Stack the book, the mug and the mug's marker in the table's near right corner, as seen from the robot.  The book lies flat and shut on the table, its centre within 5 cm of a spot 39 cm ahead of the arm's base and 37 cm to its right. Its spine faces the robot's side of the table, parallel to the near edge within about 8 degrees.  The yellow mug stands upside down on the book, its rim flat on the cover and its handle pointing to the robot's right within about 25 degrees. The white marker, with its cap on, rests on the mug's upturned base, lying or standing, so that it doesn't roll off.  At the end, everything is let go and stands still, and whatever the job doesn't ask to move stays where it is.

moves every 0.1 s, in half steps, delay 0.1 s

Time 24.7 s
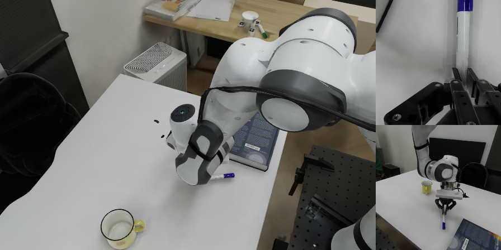C549 R521736392517599502511500401015e555576348

R496512491
R499510496
R500506500
R501502504
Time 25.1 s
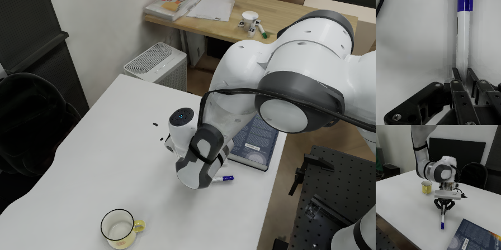C549 R520737391517599502511500401015e555577348

R501498504
hold
hold
hold
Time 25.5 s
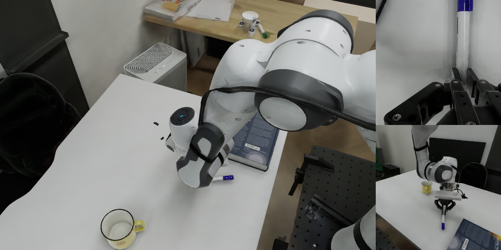C549 R520738392517599502511500401015e555577349

hold
hold
hold
hold
R502496500500500500531
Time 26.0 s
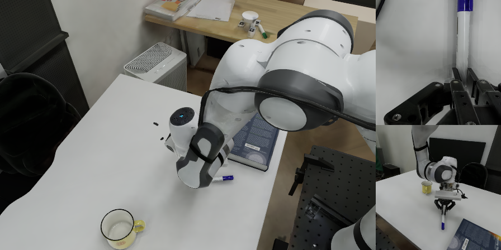C549 R520738391517599502511500401015e555577349

R502496500500500500531
R502496500500500500530
R502496500500500500520
R502480500500500500510
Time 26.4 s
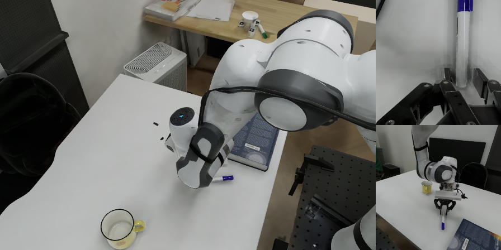C549 R520738391517599502511500401040e555577349

R502464500
R502428498
R509398498
R503372484500498502500
